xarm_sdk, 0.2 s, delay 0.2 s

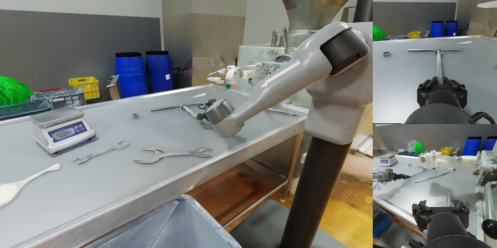R 294 -437 270, 74 34 -58, 41 -91 -1, 89. L 678 99 30, 86 -23 -45, -25 -97 0, 20. Camera -189 867 506, 72 -56 -41, -61 -79 -1
right.set_servo_cartesian([294.4, -436.6, 270.3, -178.7, -54.4, 23.5])
right.set_gripper_position(850)
left.set_servo_cartesian([678.0, 98.5, 29.6, 179.5, -63.4, -14.1])
left.set_gripper_position(192)

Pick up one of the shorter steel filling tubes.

left.set_servo_cartesian([671.9, 100.1, 10.5, 180.3, -62.9, -14.9])
left.set_gripper_position(324)
